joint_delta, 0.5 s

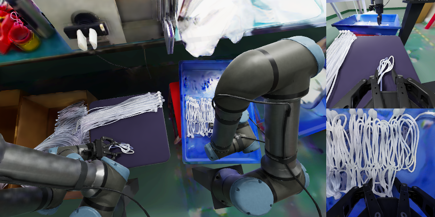R joints -79 -140 -154 24 91 20, 284 -345 -270, 1 0 -100, -16 -99 0, 66. L joints -31 -126 -155 -31 66 156, 252 223 -207, 2 -74 -67, -100 -3 1, 45. Camera 166 -4 752, 27 -4 -96, -16 -99 0

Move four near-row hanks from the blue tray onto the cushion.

R500543491465500500460 L500500500500500500501
